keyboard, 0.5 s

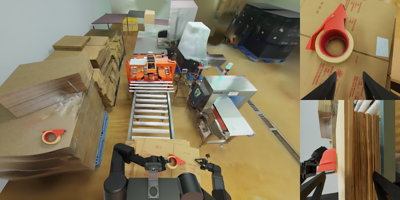R 461 1182 320, -88 21 43, 23 97 0, 77. L 158 1072 256, 61 79 4, 9 -2 -100, 44. Camera 2155, 3 74 67, 100 -3 0

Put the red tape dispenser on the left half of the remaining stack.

R> x1 L> d12 r1 s8 e3
